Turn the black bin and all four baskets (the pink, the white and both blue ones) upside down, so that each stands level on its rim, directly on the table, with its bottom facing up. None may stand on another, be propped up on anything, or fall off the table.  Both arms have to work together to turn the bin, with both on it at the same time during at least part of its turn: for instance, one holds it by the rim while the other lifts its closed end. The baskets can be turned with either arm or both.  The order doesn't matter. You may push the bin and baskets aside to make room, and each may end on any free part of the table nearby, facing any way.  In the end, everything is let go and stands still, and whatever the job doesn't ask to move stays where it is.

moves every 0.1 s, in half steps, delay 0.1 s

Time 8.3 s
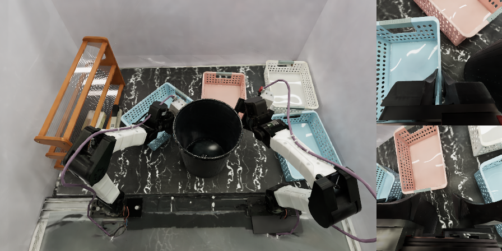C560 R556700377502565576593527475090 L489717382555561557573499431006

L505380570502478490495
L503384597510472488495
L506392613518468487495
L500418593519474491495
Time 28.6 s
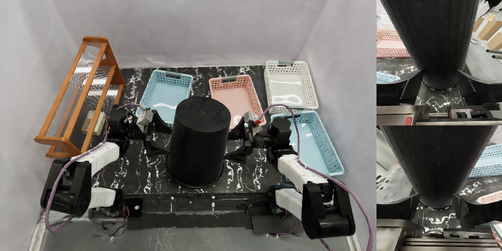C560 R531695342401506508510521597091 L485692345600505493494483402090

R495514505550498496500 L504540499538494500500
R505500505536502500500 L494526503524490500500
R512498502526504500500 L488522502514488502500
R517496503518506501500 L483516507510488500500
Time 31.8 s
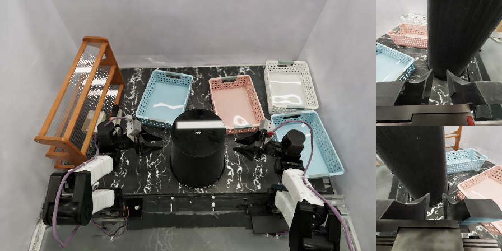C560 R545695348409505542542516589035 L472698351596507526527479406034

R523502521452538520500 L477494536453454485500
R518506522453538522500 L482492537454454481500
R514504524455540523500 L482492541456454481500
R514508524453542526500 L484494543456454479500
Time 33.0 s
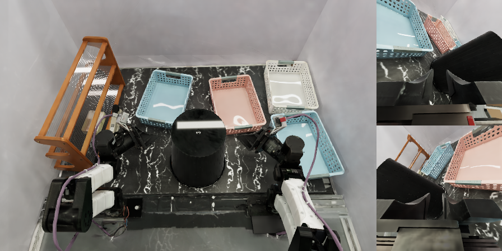C560 R551697357439513578563569537035 L467701361572513568552426458034

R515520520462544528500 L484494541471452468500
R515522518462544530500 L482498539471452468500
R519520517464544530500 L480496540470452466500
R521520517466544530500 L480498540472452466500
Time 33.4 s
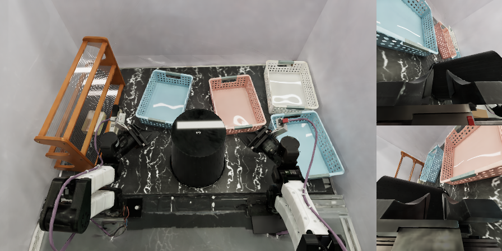C560 R552700360454522586556582509035 L466703366559517579547413483034

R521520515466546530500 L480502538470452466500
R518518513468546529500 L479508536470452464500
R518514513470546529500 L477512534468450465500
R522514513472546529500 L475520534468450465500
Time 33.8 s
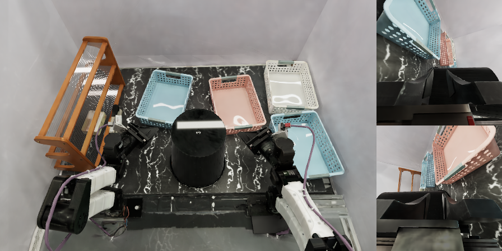C560 R554704360468532589545588485035 L464704369546521586536407504034

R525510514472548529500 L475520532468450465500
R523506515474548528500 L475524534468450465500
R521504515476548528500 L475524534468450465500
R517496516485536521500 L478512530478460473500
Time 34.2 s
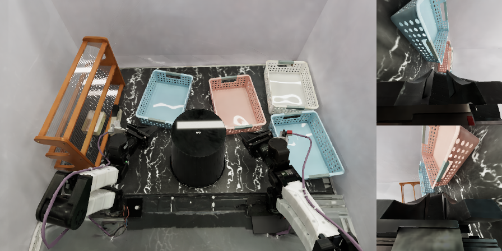C560 R556709361481542589529589464035 L462710371533531589520405525034

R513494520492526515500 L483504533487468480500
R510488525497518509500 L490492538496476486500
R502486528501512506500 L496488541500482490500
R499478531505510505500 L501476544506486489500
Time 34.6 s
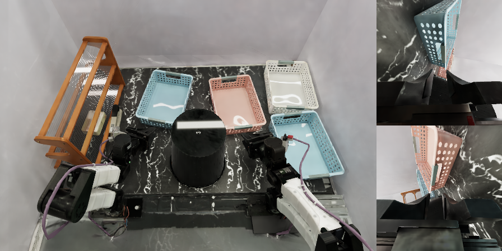C560 R558713361488549586523586455035 L460716372527539588514408536034

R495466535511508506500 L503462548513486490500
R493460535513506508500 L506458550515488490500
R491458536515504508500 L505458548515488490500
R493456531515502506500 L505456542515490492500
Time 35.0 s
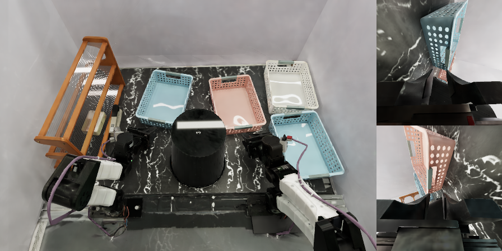C560 R558715363490551585521585452035 L460717375525540588511408538034

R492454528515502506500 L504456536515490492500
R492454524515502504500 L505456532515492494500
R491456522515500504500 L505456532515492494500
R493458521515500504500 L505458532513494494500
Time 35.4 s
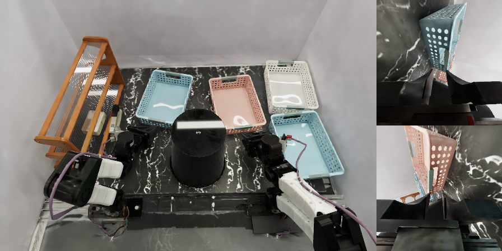C560 R558715364490550586520586452035 L460716375525539589511408538034

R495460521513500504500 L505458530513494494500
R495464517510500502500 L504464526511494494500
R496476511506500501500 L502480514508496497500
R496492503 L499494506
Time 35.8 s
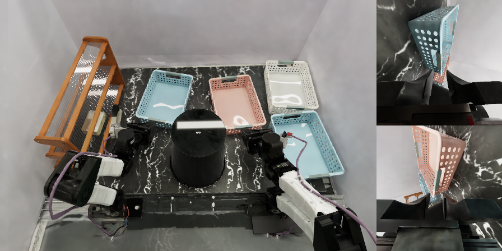C560 R557709367489545589519589458035 L461711379523533591507406533034

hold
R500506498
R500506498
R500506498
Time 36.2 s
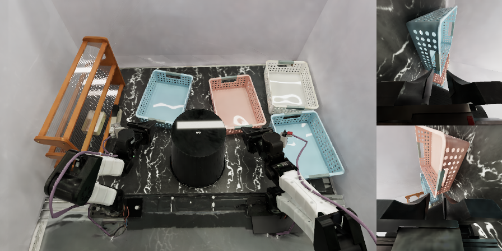C560 R558709367489545589519589458035 L461711379523533591507406533034

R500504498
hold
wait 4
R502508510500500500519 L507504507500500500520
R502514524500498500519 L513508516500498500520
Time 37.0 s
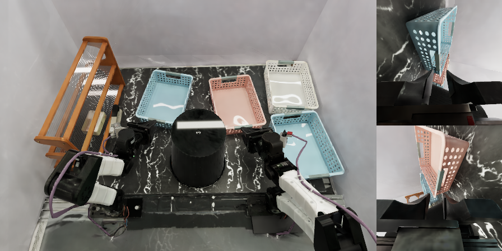C560 R557709367489545589519589457040 L461711380523533592507406532039

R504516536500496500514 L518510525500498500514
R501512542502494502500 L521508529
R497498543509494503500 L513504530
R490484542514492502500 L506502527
